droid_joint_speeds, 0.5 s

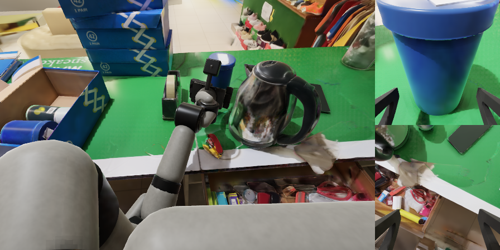R joints -131 89 -103 -93 44 53 -71, 334 -431 289, 36 20 -91, 51 -86 1, 88. L joints 8 0 -29 -125 -7 46 -1, 586 -46 61, 87 -41 -29, -42 -91 1, 88. Torso joints 709. Base. Camera 63 63 446, 67 -2 -74, -3 -100 0

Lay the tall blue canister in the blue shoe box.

[0.00, 0.00, 0.00, 0.00, 0.00, 0.00, 0.00, 0.00, -0.12, -0.13, 0.04, 0.25, -0.01, -0.08, -0.01, 0.00, 0.000, 0.000, 0.000, 0.000]
